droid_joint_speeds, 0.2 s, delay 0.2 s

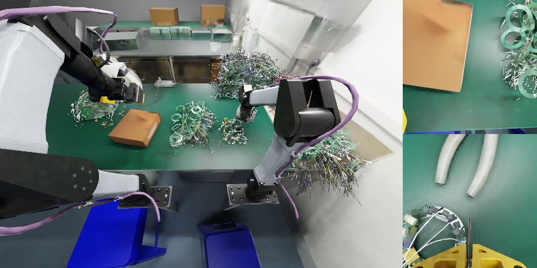R joints 0 103 65 -29 19 30, 398 -284 58, 37 -33 -87, -58 -82 7, 0. L joints 12 77 97 -84 7 12, 271 264 297, 44 -3 -90, -4 -100 1, 93. Camera -85 -1 552, 61 -2 -80, -3 -100 1

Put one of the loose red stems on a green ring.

[0.07, 0.07, 0.02, 0.07, 0.04, 0.11, 1.00, 0.00, 0.00, 0.00, 0.00, 0.00, 0.00, 0.00]
